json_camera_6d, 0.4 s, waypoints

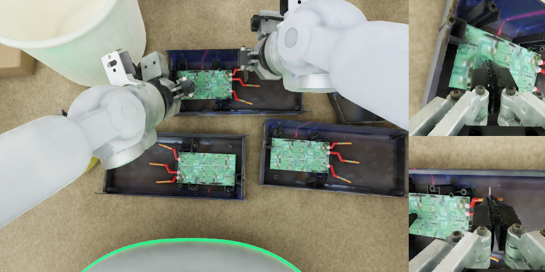R 87 -143 698, -18 -10 98, 98 2 18, 0. L -26 -105 717, 34 -29 90, 86 -29 -42, 0. Camera 713, -4 -18 -98
{"right": {"position": [0.087, -0.143, 0.698], "rotation": [0.036, -0.995, -0.091, 0.984, 0.019, 0.179], "gripper": 0.000}, "left": {"position": [-0.026, -0.105, 0.717], "rotation": [-0.380, -0.913, -0.146, 0.860, -0.291, -0.420], "gripper": 0.000}}

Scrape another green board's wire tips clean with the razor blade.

{"right": {"position": [0.089, -0.121, 0.690], "rotation": [0.038, -0.995, -0.092, 0.986, 0.022, 0.165], "gripper": 0.000}, "left": {"position": [-0.028, -0.095, 0.722], "rotation": [-0.374, -0.918, -0.129, 0.864, -0.294, -0.410], "gripper": 0.000}}
